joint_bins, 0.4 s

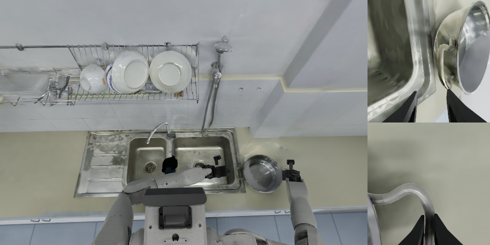R joints 19 -58 -1 70 -46 -30 1, 424 -769 89, 46 -32 -83, -15 -95 28, 11. L joints 37 6 -82 -76 114 13 -26, 426 -336 127, 17 -74 -65, -9 -67 74, 33. Camera 44 -11 1518, 48 -3 -88, -2 -100 2

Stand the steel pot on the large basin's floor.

128 128 128 128 128 128 128 0 127 123 128 136 126 128 136 92
